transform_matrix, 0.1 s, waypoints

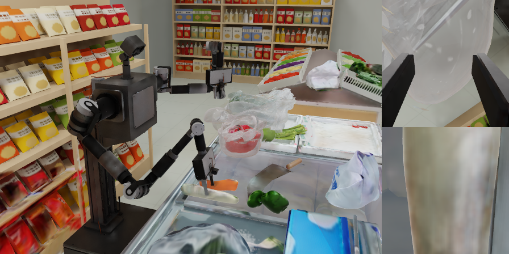R 601 -260 72, 21 0 -98, 3 -100 1, 81. L 424 430 293, -3 2 -100, -69 -73 1, 34. Base. Camera 1037 -1628 877, -34 88 -34, 93 36 0
right matrix: 0.976 0.026 0.215 0.601 0.027 -1.000 -0.002 -0.260 0.214 0.007 -0.977 0.072; gripper: 0.081
left matrix: 0.727 -0.686 -0.028 0.424 -0.686 -0.728 0.017 0.430 -0.032 0.007 -0.999 0.293; gripper: 0.034
base: 0.000 0.000 0.000

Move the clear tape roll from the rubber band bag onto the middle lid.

right matrix: 0.977 0.034 0.212 0.602 0.035 -0.999 0.003 -0.261 0.212 0.004 -0.977 0.076; gripper: 0.082
left matrix: 0.684 -0.729 -0.027 0.424 -0.729 -0.685 0.014 0.429 -0.029 0.010 -1.000 0.293; gripper: 0.032
